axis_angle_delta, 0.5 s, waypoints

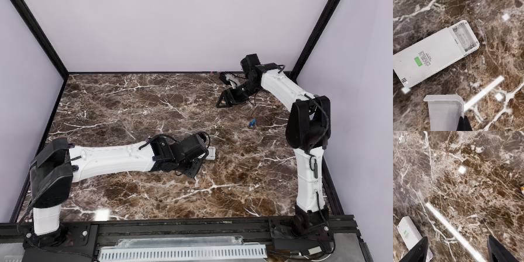R 470 -175 100, 9 59 -80, 53 -71 -46, 61. L 212 -44 79, 30 -33 -90, -58 -81 11, 0. Camera -114 -30 838, 52 -3 -85, -3 -100 2

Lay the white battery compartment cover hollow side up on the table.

right position: 5.6 -3.3 -3.5; rotation: -0.58 -0.73 0.37 25.1; gripper: 2.4
left position: -3.2 2.1 -6.0; rotation: 0.83 0.53 -0.20 18.6; gripper: 0.0
